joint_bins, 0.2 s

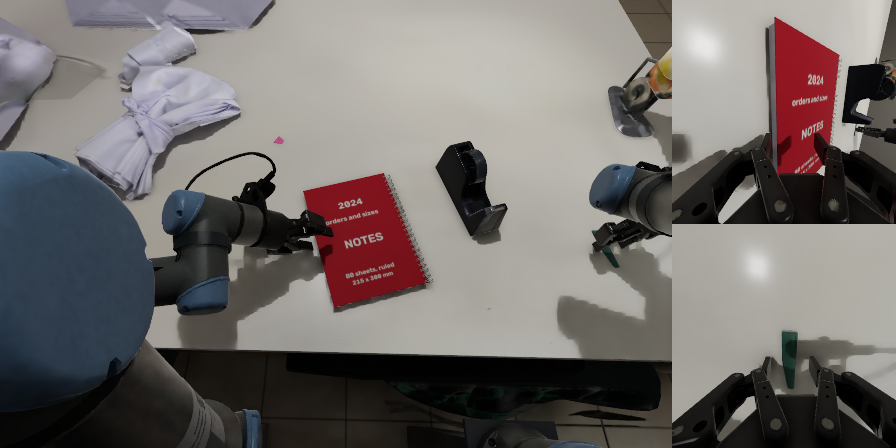R joints -109 -110 -117 -44 90 -29, 430 -601 17, -3 0 -100, 15 -99 0, 55. L joints -81 -106 -144 -13 45 -11, 420 49 41, 20 -68 -71, 20 -68 71, 60. Camera 87 4 744, 47 1 -88, 2 -100 0

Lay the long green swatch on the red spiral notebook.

127 127 124 138 131 128 158 128 128 128 128 128 128 177
